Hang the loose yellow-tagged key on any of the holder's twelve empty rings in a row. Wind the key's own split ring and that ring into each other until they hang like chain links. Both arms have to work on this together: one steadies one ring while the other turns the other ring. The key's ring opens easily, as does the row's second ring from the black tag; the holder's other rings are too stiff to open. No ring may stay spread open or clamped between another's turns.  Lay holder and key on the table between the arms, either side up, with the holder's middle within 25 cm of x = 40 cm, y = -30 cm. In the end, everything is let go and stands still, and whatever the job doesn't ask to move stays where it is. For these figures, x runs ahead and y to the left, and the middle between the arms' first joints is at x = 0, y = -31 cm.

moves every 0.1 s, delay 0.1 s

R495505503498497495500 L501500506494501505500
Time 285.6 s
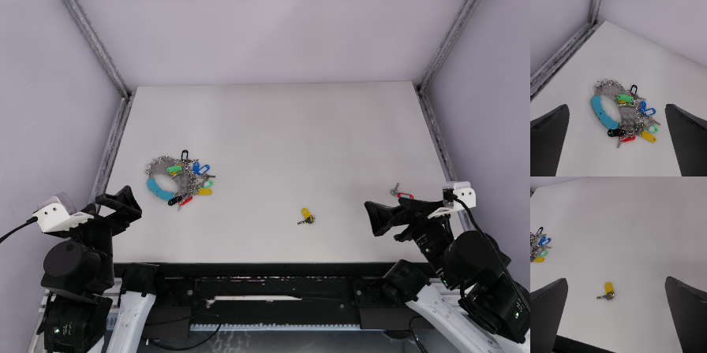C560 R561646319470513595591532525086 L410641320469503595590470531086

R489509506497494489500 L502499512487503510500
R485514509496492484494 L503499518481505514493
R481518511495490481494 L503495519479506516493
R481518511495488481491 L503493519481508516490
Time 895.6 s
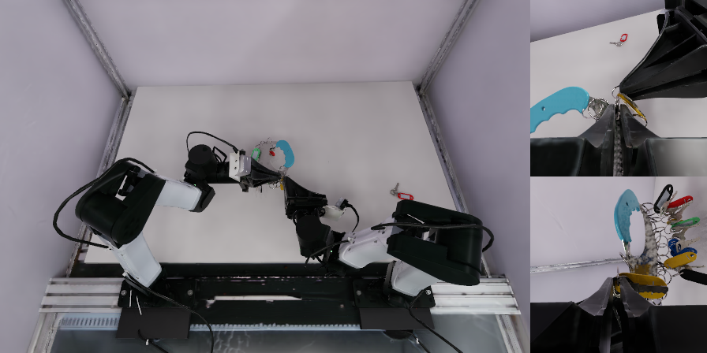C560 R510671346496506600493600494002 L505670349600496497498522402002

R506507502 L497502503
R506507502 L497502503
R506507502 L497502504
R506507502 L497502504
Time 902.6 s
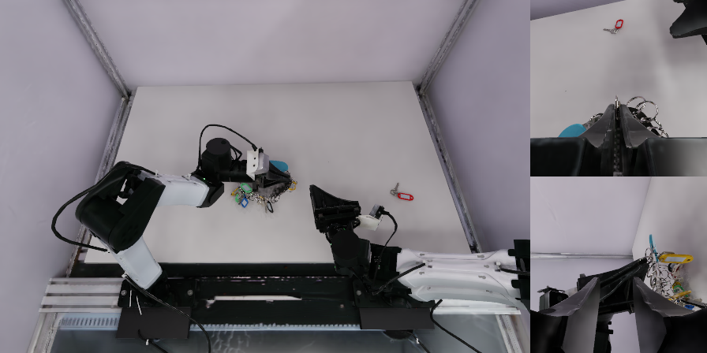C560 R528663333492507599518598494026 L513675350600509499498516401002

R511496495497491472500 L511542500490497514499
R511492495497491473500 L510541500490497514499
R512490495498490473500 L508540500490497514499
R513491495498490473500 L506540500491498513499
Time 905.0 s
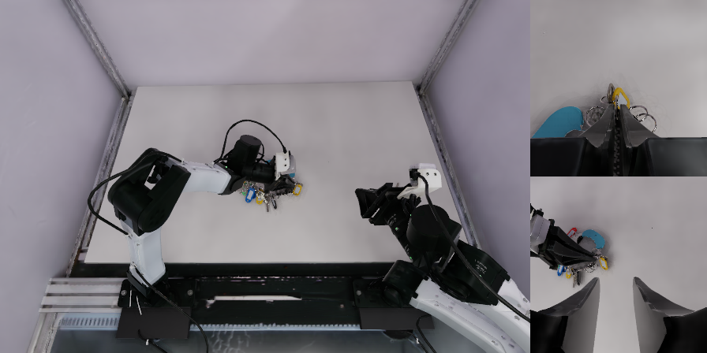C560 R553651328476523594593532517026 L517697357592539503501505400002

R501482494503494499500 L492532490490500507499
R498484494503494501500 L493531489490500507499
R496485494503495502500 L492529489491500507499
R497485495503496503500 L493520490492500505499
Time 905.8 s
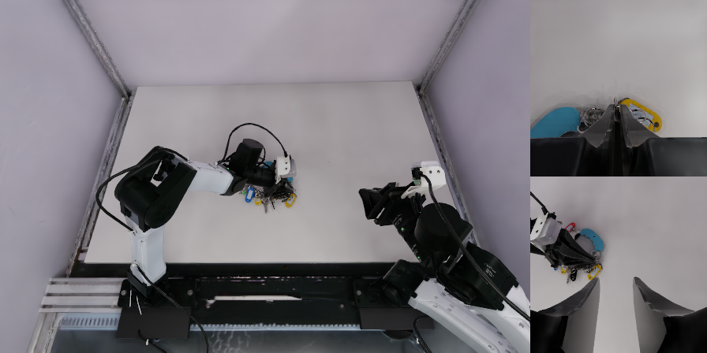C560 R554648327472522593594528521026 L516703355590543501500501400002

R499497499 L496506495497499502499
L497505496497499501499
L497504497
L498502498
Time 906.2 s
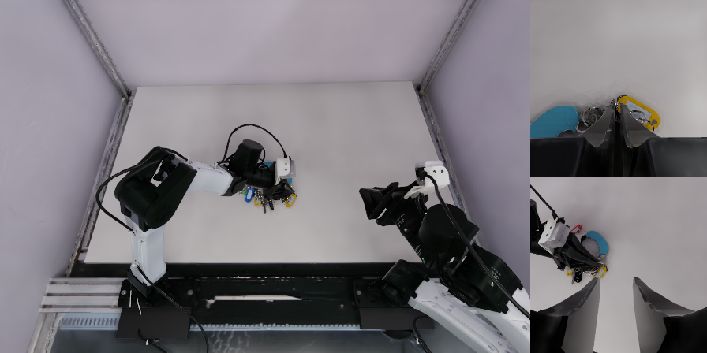C560 R553646326470521593593529523026 L515704355590544501501499400002

L499502498
L500502498
L500501498
L499501498
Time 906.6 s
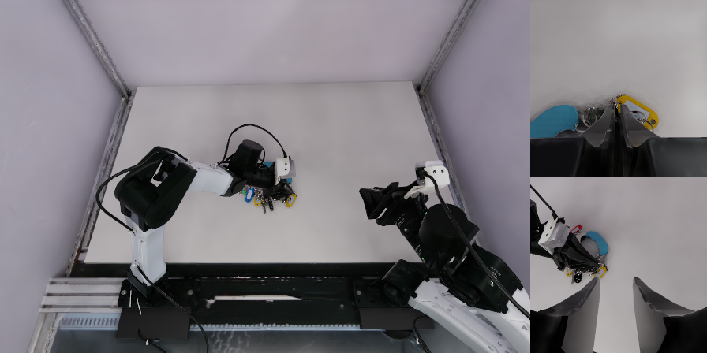C560 R554646326471521593593529523026 L515705355590544501502498400002

hold
L499501499
L500500499500501501514
L500499499500501501505
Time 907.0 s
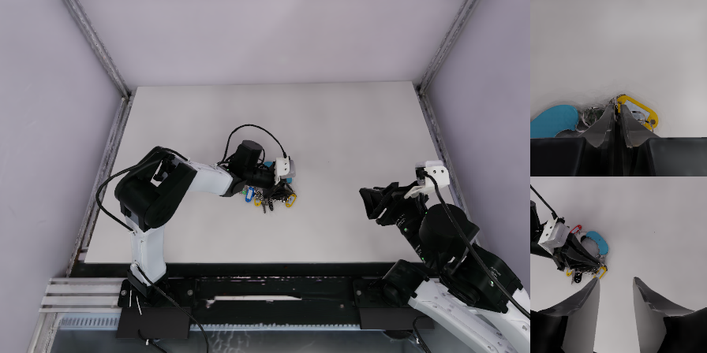C560 R554646326471521593593529523026 L515705354590544501502498400003

L499498499500501500505
L501493504503501499500
L501492506505501499505
L500491505505501499500
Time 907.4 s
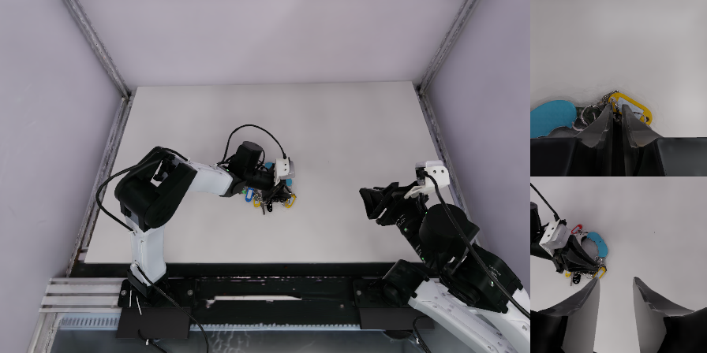C560 R554646326471521593593529523026 L514706352589545499502493400006

L498488505506501499505
L496485505506501498500
L493478505506501498508
L491471506506501498506
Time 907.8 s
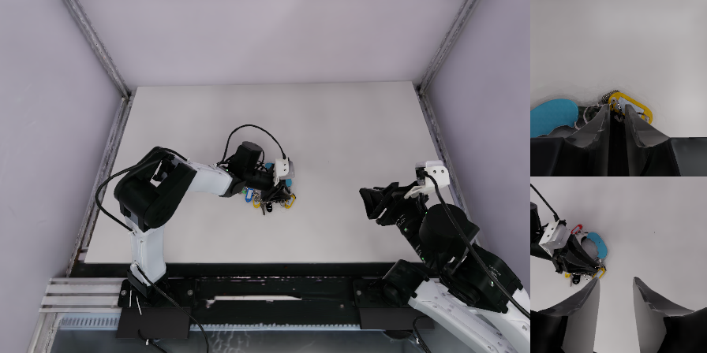C560 R554646326471521593593529523026 L513706352589546498502492400012

L490462507507502498513
L490452507509502496509
L496454509511503495507
L502458511513504493500
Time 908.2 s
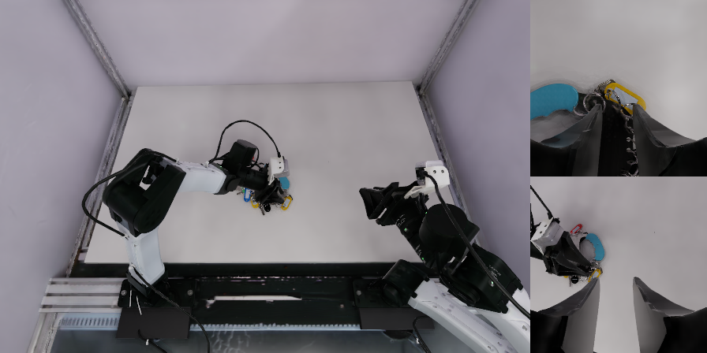C560 R554646326471521593593529523026 L507704350587550497505485401025

L508466511514505492500
L510470512514505492500
L511469514515505491500
L511468514515505491500
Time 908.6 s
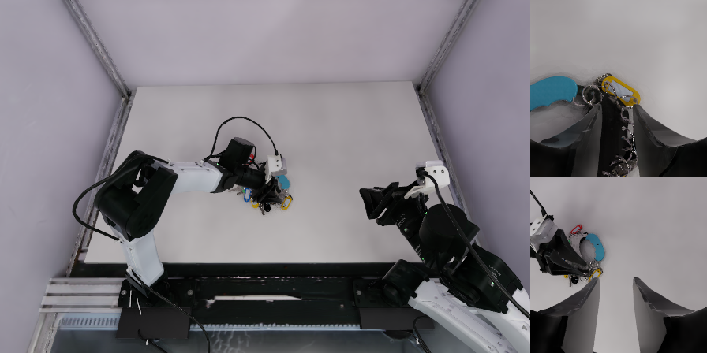C560 R554646326471521593593529523026 L506702349586551497506485401025

L511469514514504491500
L511471513512503492500
L509477512510502494500
L507486509506501496500
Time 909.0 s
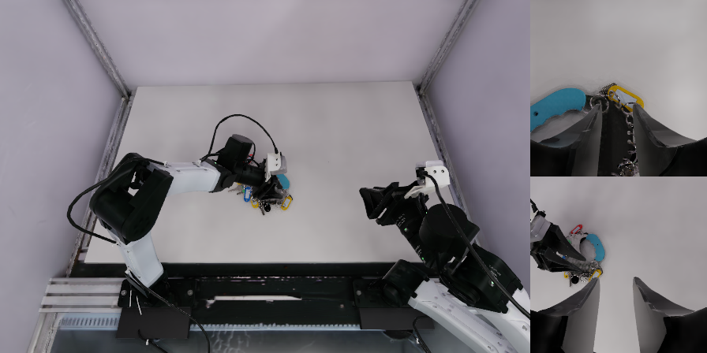C560 R554646326471521593593529523026 L508696351588547498502493400025

L503495505
hold
L499503500
L499503500
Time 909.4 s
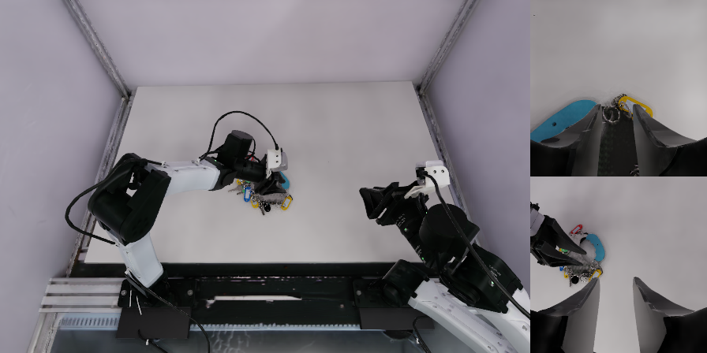C560 R554646326471521593593529523026 L509693353590544500500498400025

L499503499
L499503499
L499503499
L499503499
L499503499
L499503499
L499503499
L499503499
L499503499
L499503499
L499503500
L493494503499496501500
L487485506499492502500
L479475508500488503500
L473465510501484503500
L467461508502482503500
L463466506501480504500
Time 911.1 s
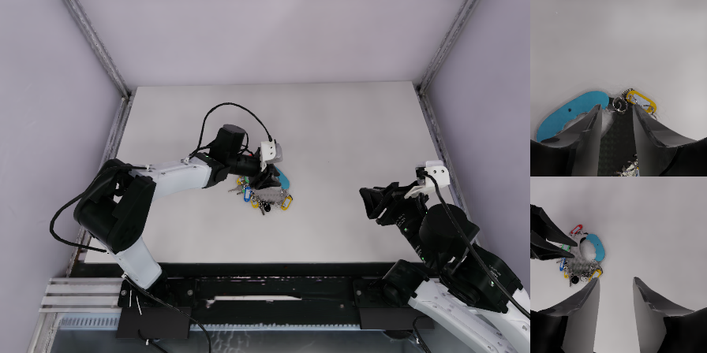C560 R554646326471521593593529523026 L504685357590543509510500400025

L458474502498479505500
L455479499496477506500
L452481496496476506500
L450481494496475505500
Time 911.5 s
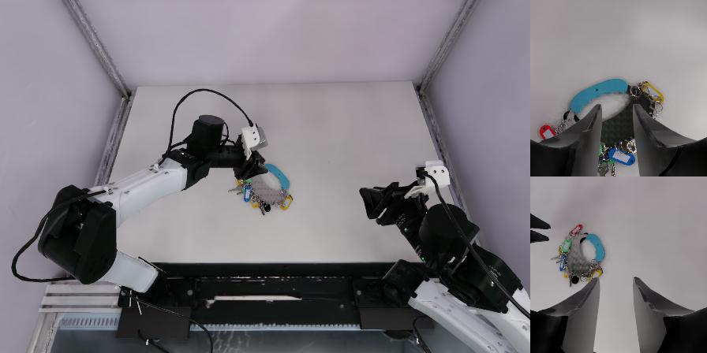C560 R554646326471521593593529523026 L494671359586543527528503404025

L449483491496475505500
L449485491496475504500
L450490488496475504500
L451495487495476503500
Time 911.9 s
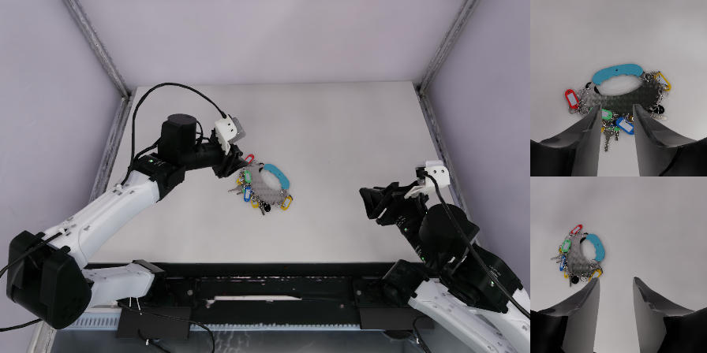C560 R554646326471521593593529523026 L480659357578542546548505413025

L463504489495481503500
L464505489495481503500
L466507489495482503500
L470509491495484503500
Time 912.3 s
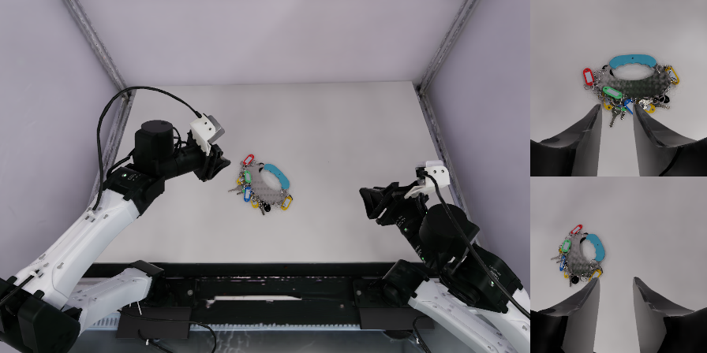C560 R554646326470521593593529523026 L469654353570542559563505422025

L471506491497485502500
L474508492497486502500
L476511492496487502500
L479510494496488502500
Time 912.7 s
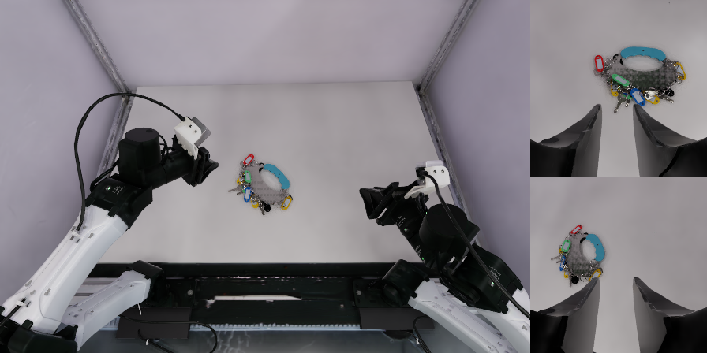C560 R554646326470521593593529523026 L461651350562541567572505431025

L482510495497490502500
L484512496497491502500
L485512497497491502500
L485511497497492502500
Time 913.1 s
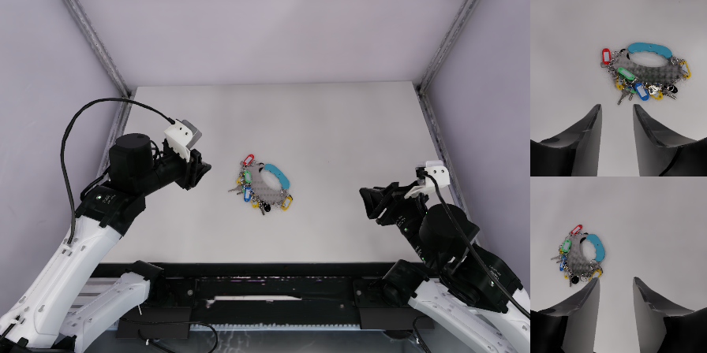C560 R554646326470521593593529523026 L458650348558541571576504435025

L486511497498492502500
L486511497498492502500
L489511498498493502500
L491511500498495502500
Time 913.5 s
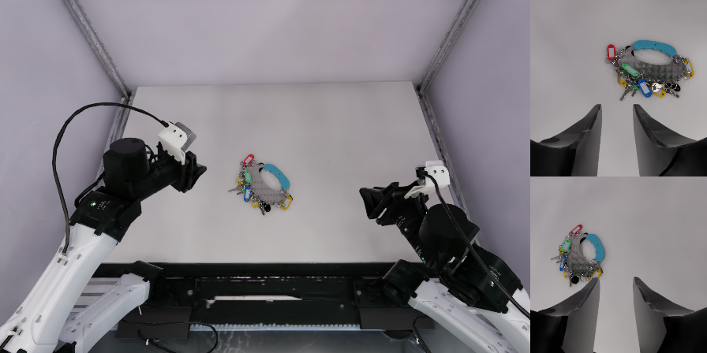C560 R554646326470521593593529523026 L455649346555541573579504439025

L493512502497496502500
L494513503497496502500
L496513502497497502500
L497512502498497502500
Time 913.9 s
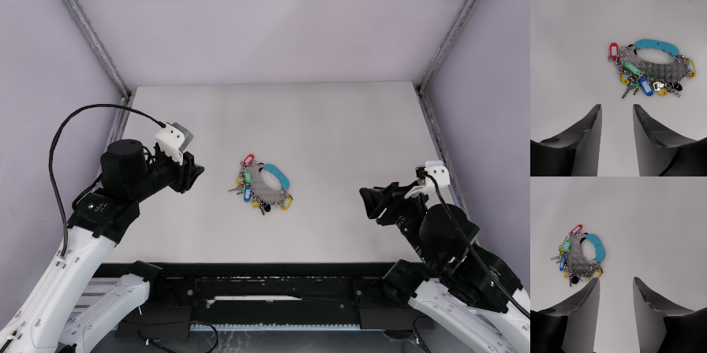C560 R554646326470521593593529523026 L454650346553541574580504440025

L497511502498498502500
L498507502
L498502502
hold
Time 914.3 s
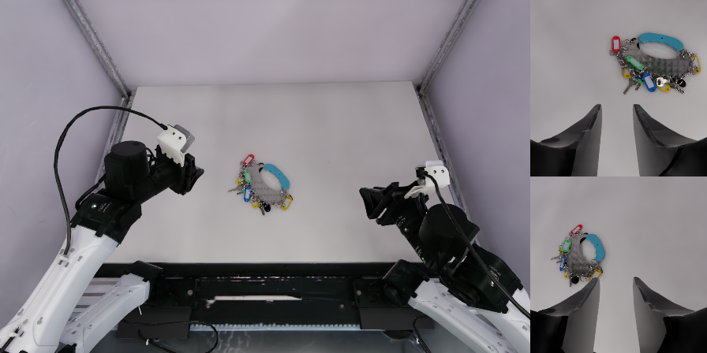C560 R554646326470521593593529523026 L453652346551543574581504442025

hold
hold
hold
hold
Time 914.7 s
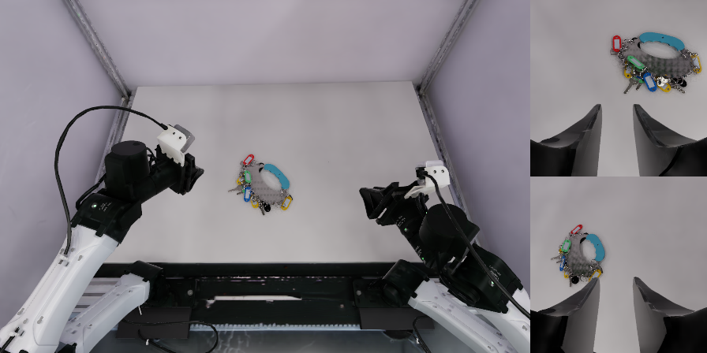C560 R554646326470521593593529523026 L453653346551544574581504442025

hold
hold
hold
hold
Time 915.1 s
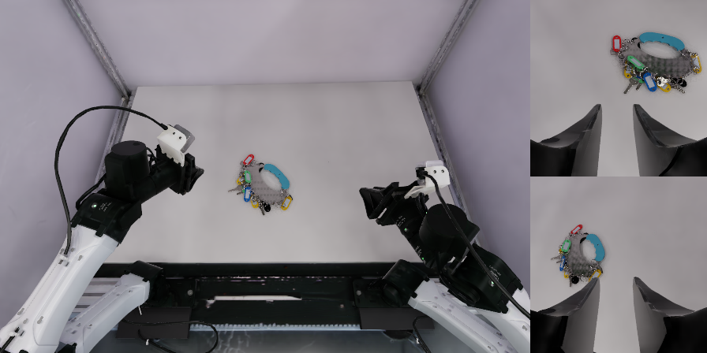C560 R554646326470521593593529523026 L453653346551544574581504442025

hold
hold
hold
hold
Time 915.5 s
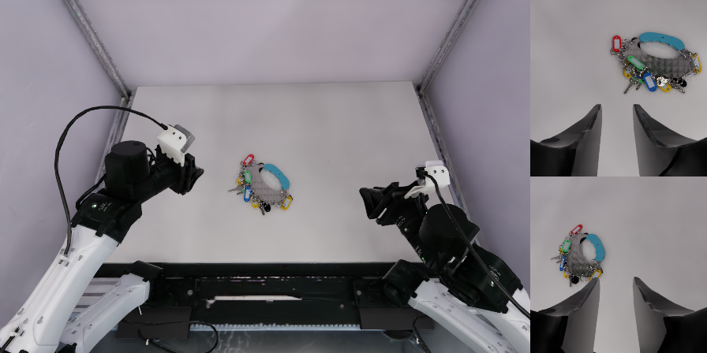C560 R554646326470521593593529523026 L453653346551544574581504442025

done
